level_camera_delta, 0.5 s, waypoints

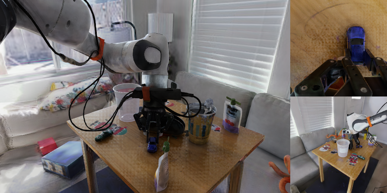R 20 390 565, -4 94 -33, -100 -1 10, 30. Camera 411, -1 38 93, 100 2 0

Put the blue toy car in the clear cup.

R427491436501426499471
